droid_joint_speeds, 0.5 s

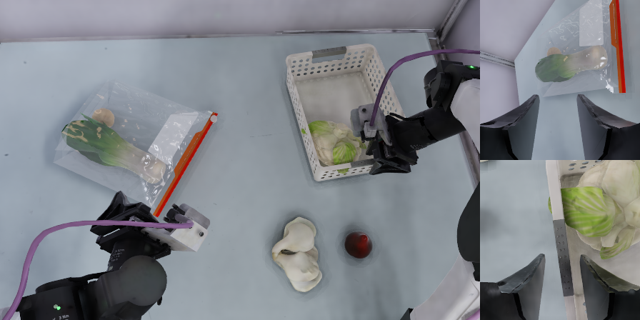R joints -11 110 85 -72 -38 -105, 346 -295 91, 2 62 -78, 100 1 4, 37. L joints -70 59 35 -6 -61 24, 229 133 203, 96 -9 -25, -25 -62 -75, 39. Camera -8 -25 809, 45 -2 -89, -4 -100 0

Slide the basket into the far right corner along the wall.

[0.00, 0.03, -0.08, 0.10, 0.00, -0.02, 0.55, 0.00, 0.00, 0.00, 0.00, 0.00, 0.00, 0.52]
